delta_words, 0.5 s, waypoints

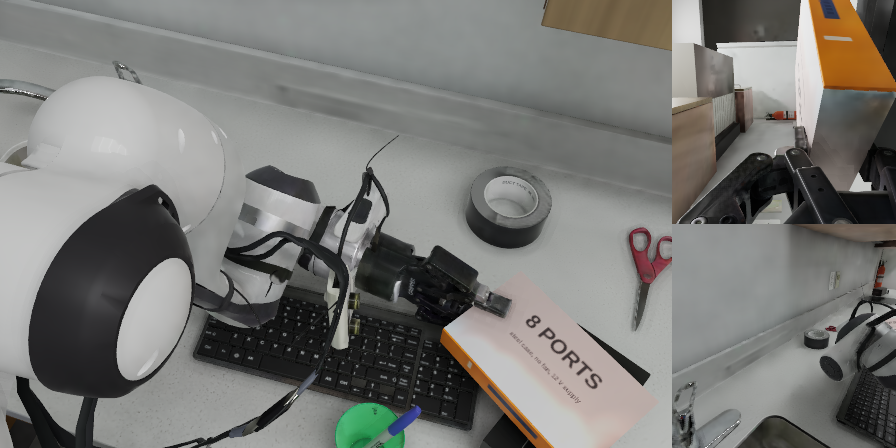R 184 678 372, 88 0 -47, 1 100 1, 33. Camera 808, 0 80 59, 100 0 0

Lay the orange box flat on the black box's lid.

R right 33 down 19 near 16 cw 2 tipleft 1 close 33
